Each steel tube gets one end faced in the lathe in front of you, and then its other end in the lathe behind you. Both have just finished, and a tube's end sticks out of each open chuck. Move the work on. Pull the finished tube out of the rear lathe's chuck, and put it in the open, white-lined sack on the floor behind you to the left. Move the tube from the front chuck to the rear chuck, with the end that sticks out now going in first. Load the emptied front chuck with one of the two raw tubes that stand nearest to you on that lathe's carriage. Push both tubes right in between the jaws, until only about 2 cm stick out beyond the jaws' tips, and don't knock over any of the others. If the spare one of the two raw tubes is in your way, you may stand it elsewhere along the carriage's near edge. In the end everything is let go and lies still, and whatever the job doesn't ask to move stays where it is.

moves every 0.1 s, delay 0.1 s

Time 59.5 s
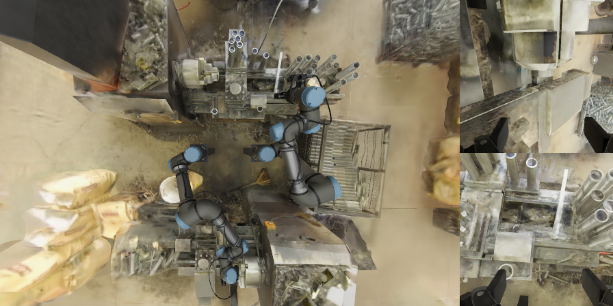C593 R586700324503591541599492510087 L488749000479573435497433426087

R438516496490470484478
R434517494490467483478
R431516490490465481480
R432515488490465480500
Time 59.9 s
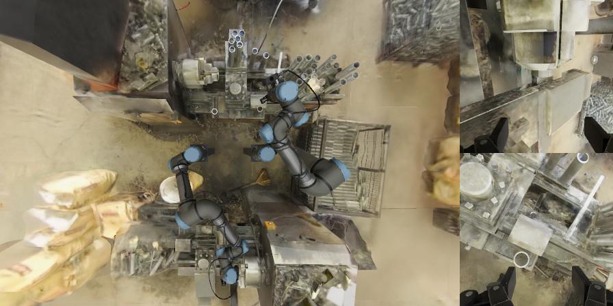C593 R564706323508595532585477547067 L488749000479573435497433426087

R433514485492465479500
R435514484493465479500
R435514483495465478500
R436515482496465478500
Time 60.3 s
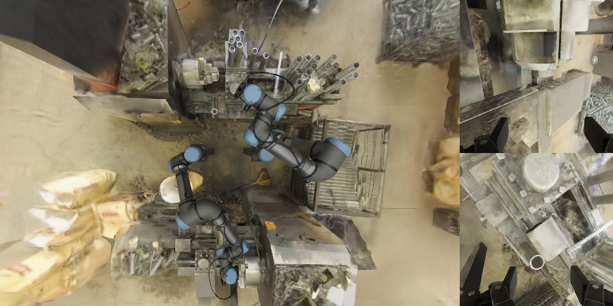C593 R540712317520594528549466580065 L488749000479573435497433426087

R435517483497465477500
R436519483497466477500
R435522485498467476500
R436525485498468475500
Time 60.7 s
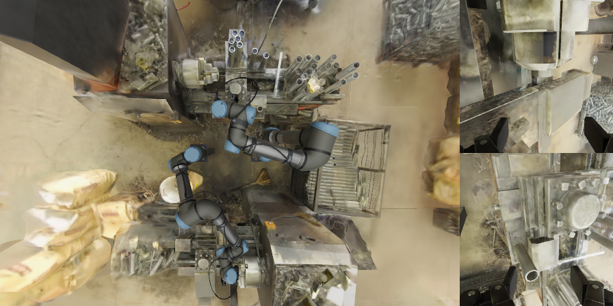C593 R516718311533588535500463593065 L488749000479573435497433426087

R437529487499469475500
R438533488499470475500
R440538491499472476500
R442541492499474475500
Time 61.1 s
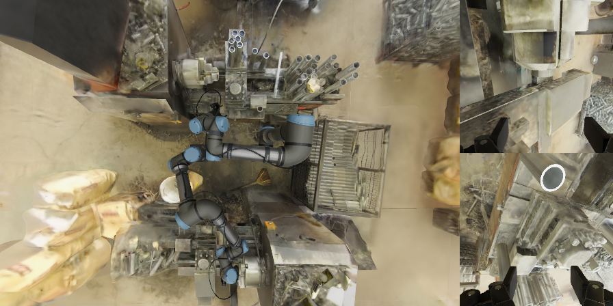C593 R493729307543576549454472584065 L488749000479573435497433426087

R448542493499477477500
R453541493499479479500
R463535494499483483500
R469530495500486486500
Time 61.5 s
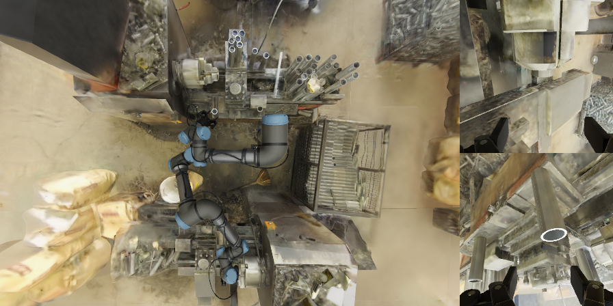C593 R475744305547564560427490567065 L488749000479573435497433426087

R480520497500491491500
R486514498500494494500
R494506499500497497500
R496503499
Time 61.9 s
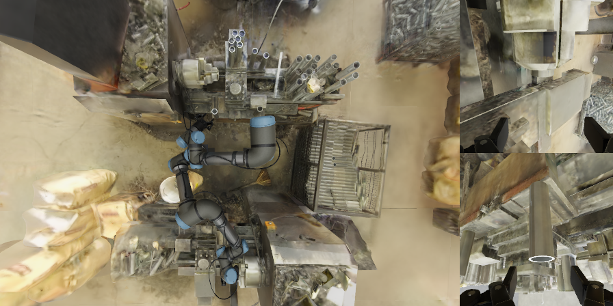C593 R468751304547559566419500558065 L488749000479573435497433426087

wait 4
R502505502
R504511505
R509525511
R512535515
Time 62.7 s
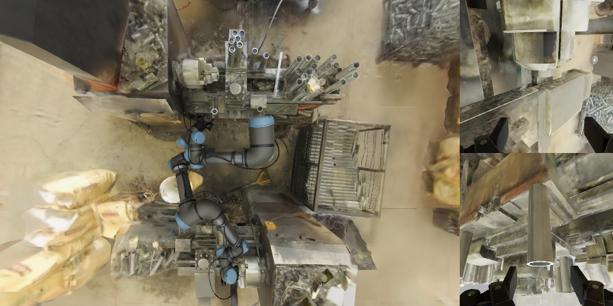C593 R468754304547559566418500558065 L488749000479573435497433426087

R515542518
R516541518
R516536519
R515531519
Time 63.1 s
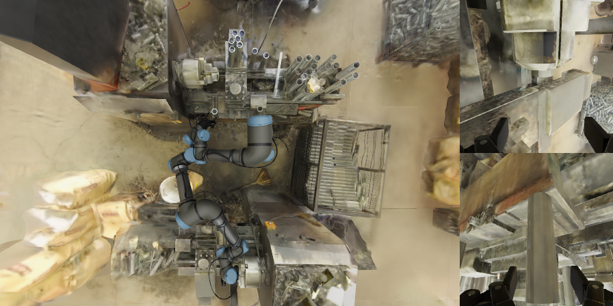C593 R473768310547559566418500558065 L488749000479573435497433426087

R513523518
R511519515
R508511511
R506507507
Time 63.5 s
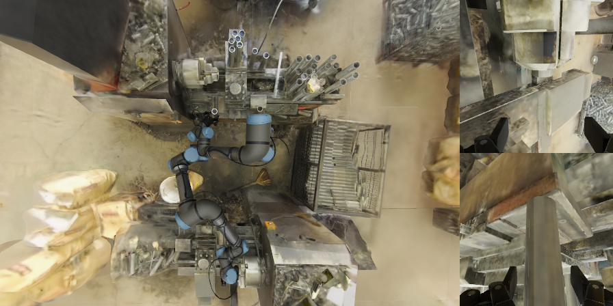C593 R478776316547559566418500558065 L488749000479573435497433426087

R503503503
R502502501
hold
hold
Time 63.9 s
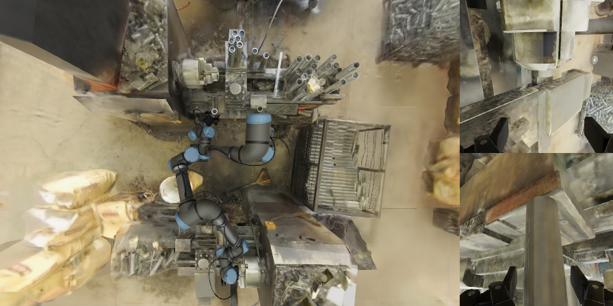C593 R479777317547559566418500558065 L488749000479573435497433426087

hold
R500500501500501500460
R500499501500501500460
R500499500500500500460
R500500499500500500460
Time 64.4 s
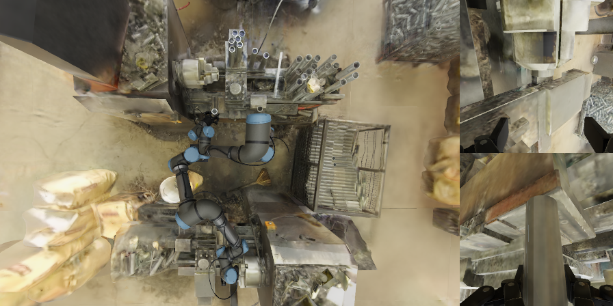C593 R479777318547558566419500558046 L488749000479573435497433426087

R500500499500500500460
R500500500500500500460
R500497500
R499494500
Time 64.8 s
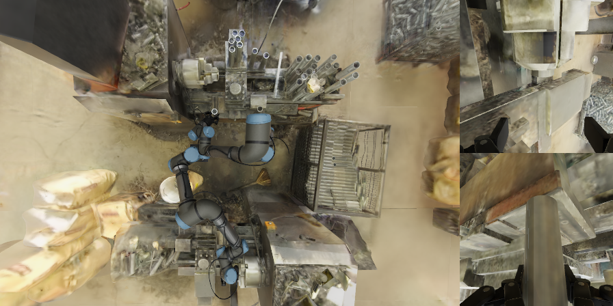C593 R479777318547558566419500558046 L488749000479573435497433426087

R499481500
R497470499
R497452499
R496442498
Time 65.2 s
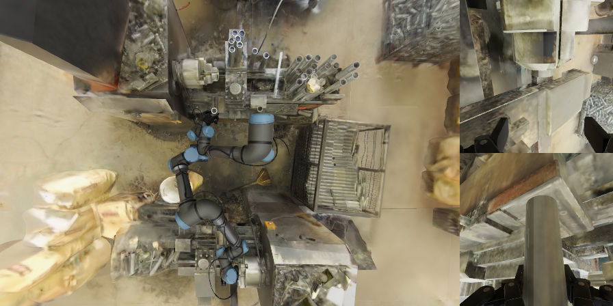C593 R479770317547558566418501558046 L488749000479573435497433426087

R496429498
R496426498
R496430498
R496438498
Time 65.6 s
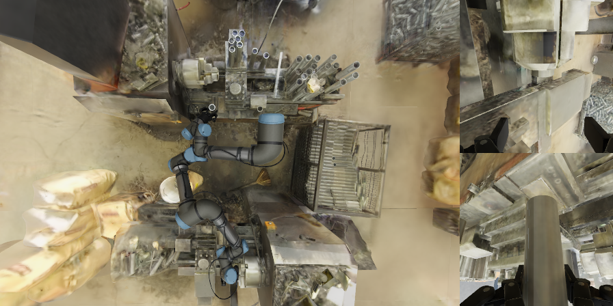C593 R477746317547558566418501558046 L488749000479573435497433426087

R497456498
R498469499
R500486500
R500493500
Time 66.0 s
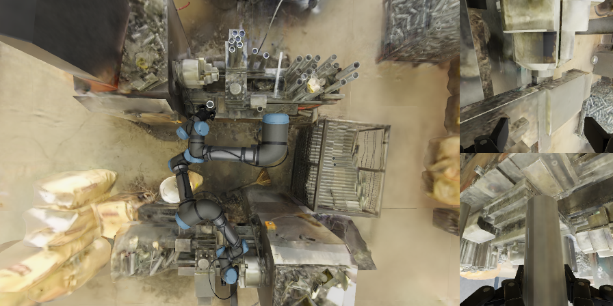C593 R476731316547558566418501558046 L488749000479573435497433426087

hold
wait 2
R502496503498503501490
R505493507496506502490
R511485517492512504490
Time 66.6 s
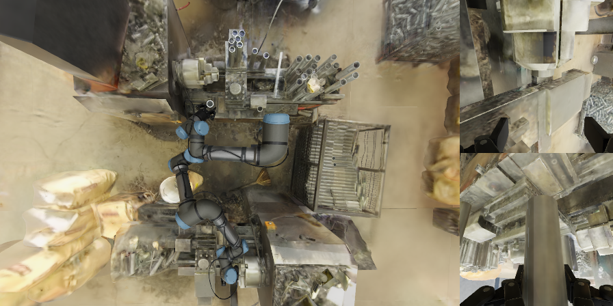C593 R477729317548560565419500559046 L488749000479573435497433426087

R517481523490517505490
R525473535485524509490
R530470540482528512490
R534471548481531515490
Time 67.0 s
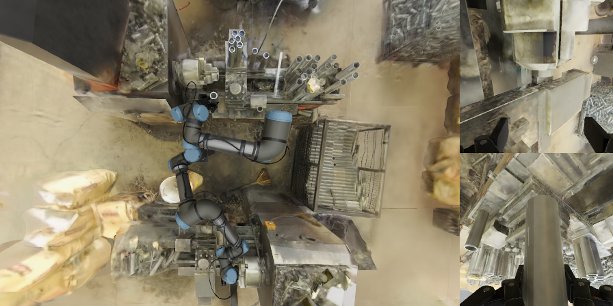C593 R484722326555572543435504576046 L488749000479573435497433426087

R535475550481532516490
R536485554483531519490
R536491557484531521490
R533504559487528523490
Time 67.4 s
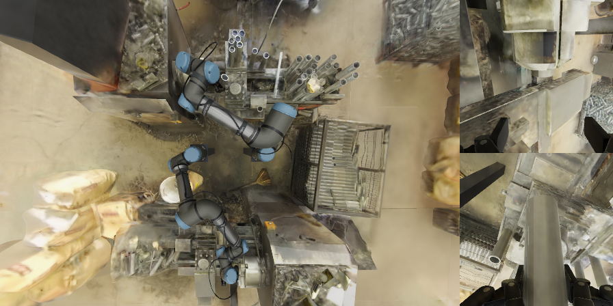C593 R497713344546589504468513594046 L488749000479573435497433426087

R530510561488527523490
R526523559491523524490
R522528559492522525490
R515540554495518526490
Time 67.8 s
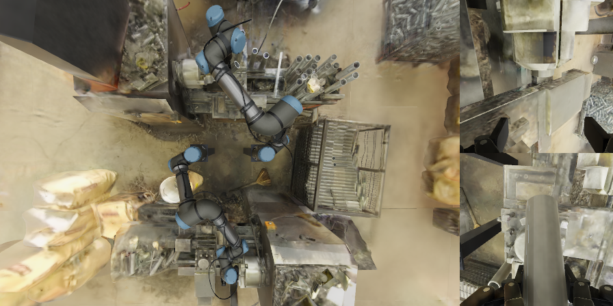C593 R508718366515597480495521598046 L488749000479573435497433426087

R511547551496516526490
R504556540499512526490
R501560534499510526490
R497562522501506523490
